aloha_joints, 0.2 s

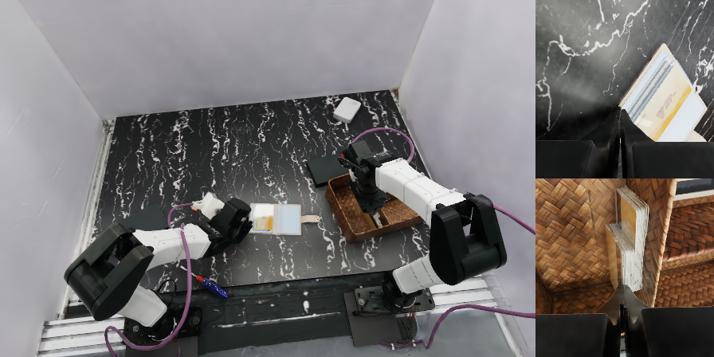R joints 13 83 53 -52 15 -1, 236 -294 75, 19 -23 -95, 20 -94 26, 0. L joints -47 88 34 1 -21 -84, 257 69 18, 64 -17 -75, 49 -66 56, 0. Camera -143 26 891, 54 -4 -84, -10 -99 -2
[-0.829, 1.542, 0.593, 0.018, -0.374, -1.458, 0.00, 0.234, 1.445, 0.926, -0.911, 0.254, -0.014, 0.00]

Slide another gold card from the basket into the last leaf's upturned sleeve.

[-0.828, 1.554, 0.590, -0.013, -0.368, -1.451, 0.00, 0.234, 1.460, 0.903, -0.907, 0.255, -0.014, 0.00]
